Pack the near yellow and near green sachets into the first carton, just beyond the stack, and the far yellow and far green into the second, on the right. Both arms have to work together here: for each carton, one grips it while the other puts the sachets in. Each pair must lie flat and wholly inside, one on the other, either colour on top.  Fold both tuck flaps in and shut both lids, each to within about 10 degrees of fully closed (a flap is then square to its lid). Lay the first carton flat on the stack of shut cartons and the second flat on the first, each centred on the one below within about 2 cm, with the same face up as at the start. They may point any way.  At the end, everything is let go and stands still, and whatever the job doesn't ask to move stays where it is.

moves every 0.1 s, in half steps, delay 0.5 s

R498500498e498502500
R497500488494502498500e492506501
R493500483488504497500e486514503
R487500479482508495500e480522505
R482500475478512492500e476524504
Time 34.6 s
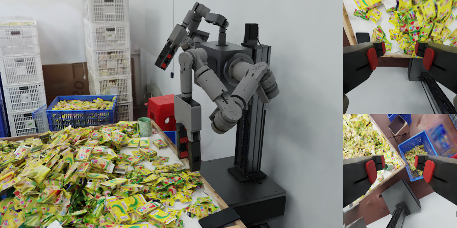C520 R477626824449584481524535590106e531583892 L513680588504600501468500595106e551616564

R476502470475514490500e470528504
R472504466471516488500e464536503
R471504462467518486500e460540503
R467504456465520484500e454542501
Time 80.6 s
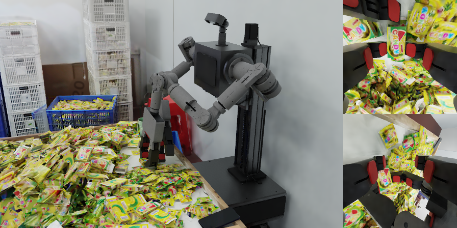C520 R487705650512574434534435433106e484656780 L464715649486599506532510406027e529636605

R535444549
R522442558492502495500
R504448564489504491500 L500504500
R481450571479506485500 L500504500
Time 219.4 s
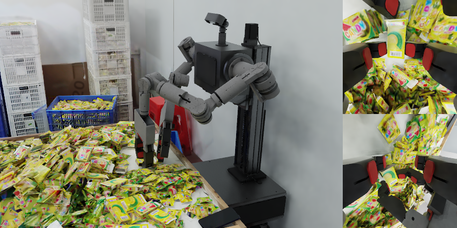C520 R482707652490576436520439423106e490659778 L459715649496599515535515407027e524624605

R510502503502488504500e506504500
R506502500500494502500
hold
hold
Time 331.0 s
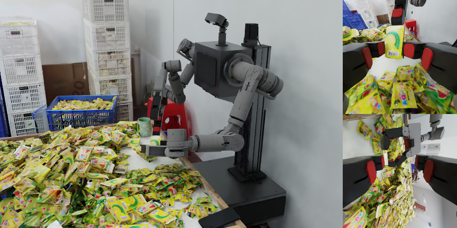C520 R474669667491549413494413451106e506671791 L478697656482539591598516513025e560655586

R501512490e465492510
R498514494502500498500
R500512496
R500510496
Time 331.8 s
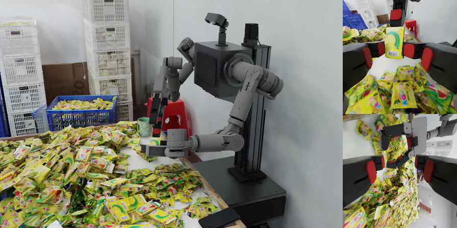C520 R474670660489558420491419442106e497664781 L478697656482539591598516513025e560655586

hold
R501492508500498502500
R503484514
R505492536492498503500
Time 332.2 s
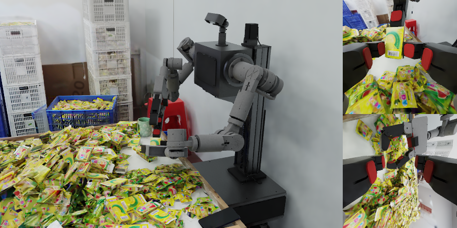C520 R474671659489558420491419442106e496664782 L478697656482539590598516513025e560655586

R508502557486500503500
R507510567486500501500
R509510571484500501500
R511514543490500499500e726450359
R524522524496500494500e633452409
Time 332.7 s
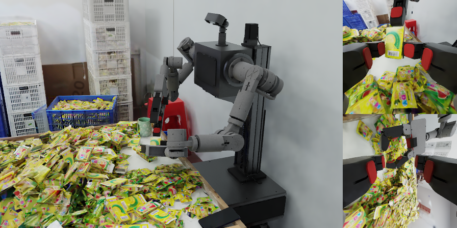C520 R474668662489556418493417444106e498664782 L478697656482539591598516513025e560655586

R514508507
hold
hold
hold
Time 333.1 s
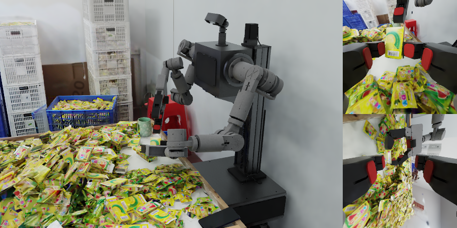C520 R474668673488548413497412452106e520670784 L478697656482539591598516513025e560655586

R470484532504496500500 L487496513487490491500
R439468564508492501500 L474492526473478482500
R429466573510490501500e326484518 L472490532469474482500
R421464575510490501500e327480544 L470490530469474482500
R427476575508486501500 L468492530467474482500
R419484577506486502500 L470496530467472482500
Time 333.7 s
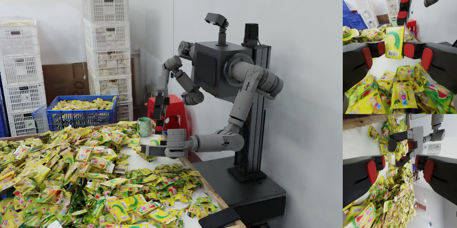C520 R476671677491549413494413452106e531665774 L478697657481541589598514514025e560656586

R419486575504486502500e386466576 L472498530467474488500
R421492575504486500500e393466593 L474502532466474492500
R417490576504486500500 L480504535466474494500
R419492575506484500500 L484508531464476496500
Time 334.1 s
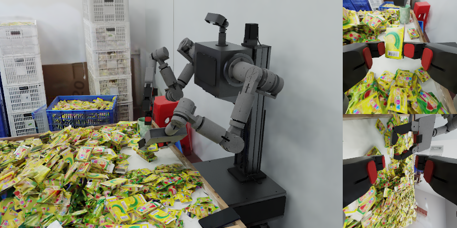C520 R460664692497554416497416446106e500660777 L472695664474562574596505529025e560659592

R451496545504492500500 L486510535464478502500
R485498513e485498543 L487512537464478503500
Re495508538 L485514537464476503500e445454592
L488516535464476503500e453446601
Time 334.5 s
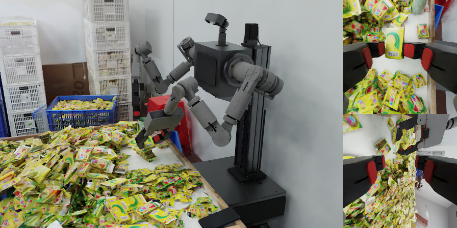C520 R443662708506557418504418443106e477652790 L467695671469580551588505547025e547655601

L493508518480486503500
L497498508494498502500
hold
hold
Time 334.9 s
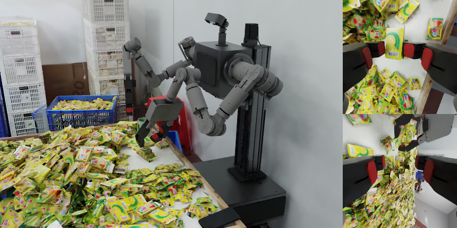C520 R435661715510559420507419442106e468646800 L465698679463590521579519558025e535649618

hold
hold
hold
hold
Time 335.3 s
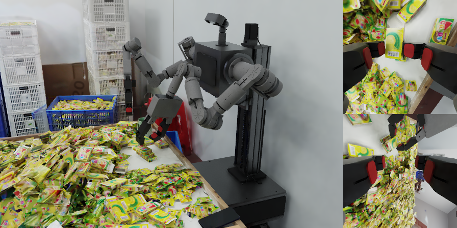C520 R435661715510559420507419442106e467646802 L463699683460591507574527561025e529643629

L496508496
L495518492
L494518494
L496518496
L498516498
L498516498
L500510498
hold
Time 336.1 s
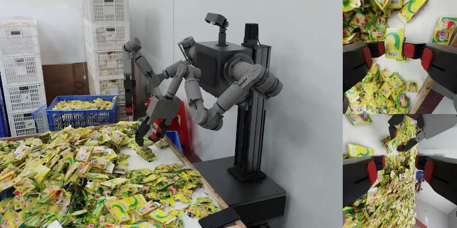C520 R435661715510559420507419442106e467646802 L462701682460591507574528562025e530644628

hold
hold
hold
L502500504
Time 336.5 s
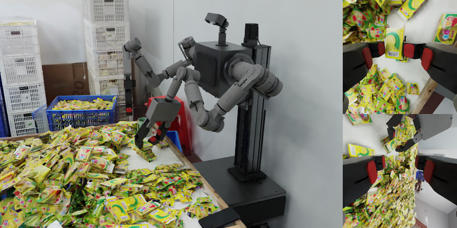C520 R435661715510559420507419442106e467646802 L462704681460591507574528562025e531645627

L506502506
L506504504
L504506502
hold
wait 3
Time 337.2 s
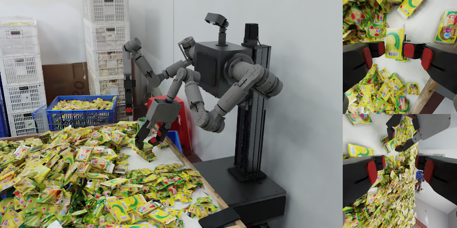C520 R435661715510559420507419442106e467646802 L462705681460592506573528562025e531646627

L500500500500500500540
L500500500500500500540
L498500500500500500540
L500500500500498500540
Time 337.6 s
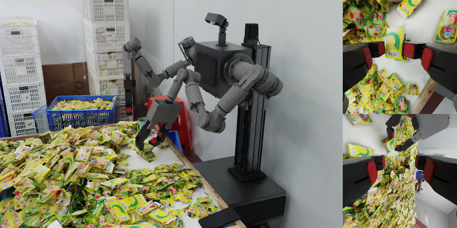C520 R435661715510559420507419442106e467646802 L462706681460591506573528562025e532647627

L502500500500498500540
L500500500500500500519
hold
hold
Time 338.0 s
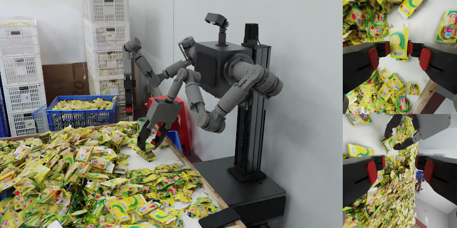C520 R435661715510559420507419442106e467646802 L462705681459591506573529561064e532647627

hold
hold
hold
hold
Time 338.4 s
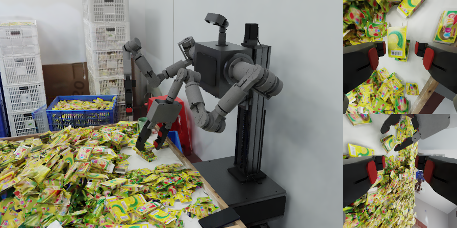C520 R435661715510559420507419442106e467646802 L463706681460591506573528562106e532646628

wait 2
L492498497499500488500
L484494497498502476500
L486498497498504474500
L486502499498502474500
L494512506502502478500
L502524504503500482500
L502528504503500484500
L504532504503498484500
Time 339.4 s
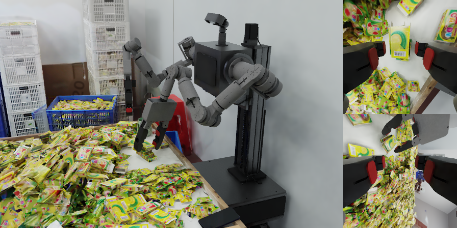C520 R435661715510559420507419442106e467646802 L460705680470595505576521561106e528639631

L500518504503498490500
L500504502
hold
hold
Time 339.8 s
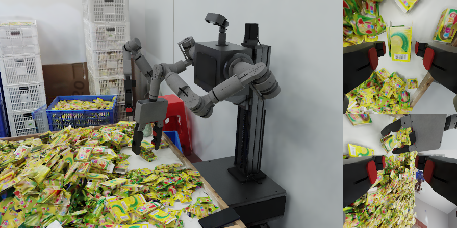C520 R435661715510559420507419442106e467646802 L459709681486599506579508561106e521625630

hold
hold
L508498507500502502500
L515498515
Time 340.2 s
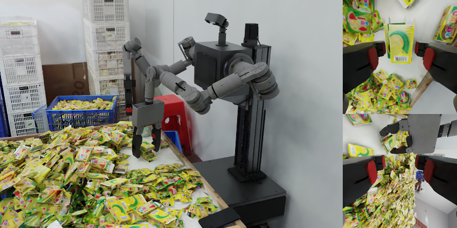C520 R435661715510559420507419442106e467646802 L459712681491599507579503562106e519619629

L517500513
L515500511
L513500511
L513500511
L511500511
L513500511
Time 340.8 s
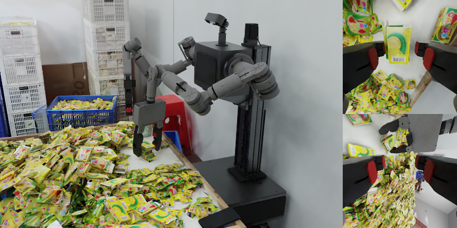C520 R435661715510559420507419442106e467646802 L461712683490599507580503560106e519620629

L508500507
hold
hold
hold
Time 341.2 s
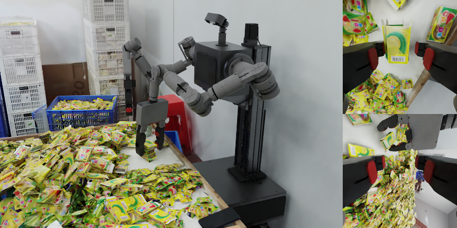C520 R435661715510559420507419442106e467646802 L464712685491599507580503560106e519621629

L491498491
L483494485
L489466487
L496440494
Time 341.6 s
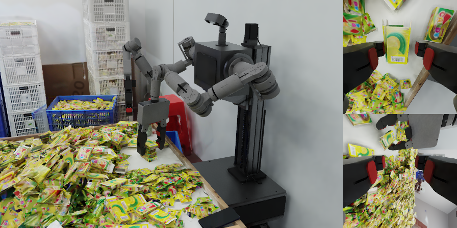C520 R435661715510559420507419442106e467646802 L465712687491599507580503560106e520621630

L502424496e486434495
L504416496e488430495
L512422471504508502500
L524434450506514504500
L533444434508516505500e511530423
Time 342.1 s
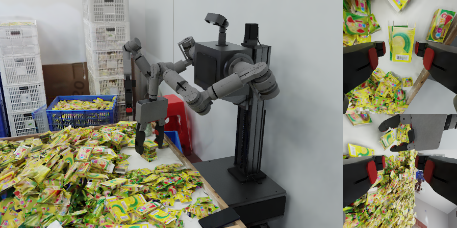C520 R435661715510559420507419442106e467646802 L463707684491599507579504561106e519618629

L535450422510518507500e520540415
L535448422511518509500
L538450416512518507500
L521470455508510503500
